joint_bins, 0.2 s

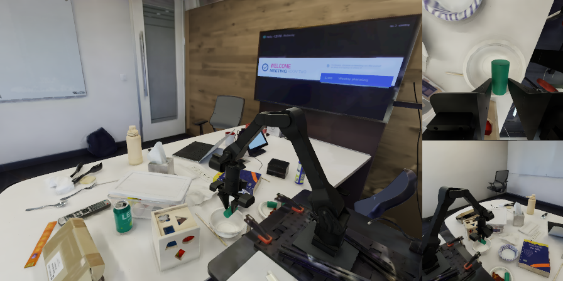R joints 3 125 68 -36 -3 89, 345 29 112, -4 4 -100, -100 -7 4, 25. Camera -87 566 659, 67 -65 -35, -68 -73 4

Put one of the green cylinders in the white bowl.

133 132 126 135 134 139 58
